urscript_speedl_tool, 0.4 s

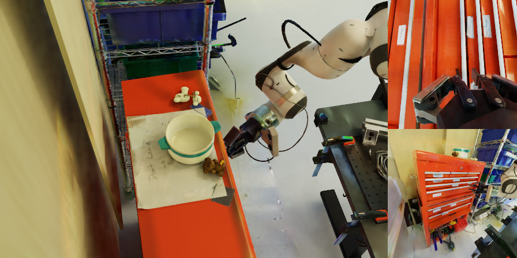R 85 1205 762, -77 16 -62, -17 -98 -3, 31. Camera 1296, 0 81 58, 100 0 0

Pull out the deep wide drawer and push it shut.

speedl(in_tool([-0.012, 0.006, 0.026, 0.00, 0.00, 0.00]), a=5)
rq_move(166)
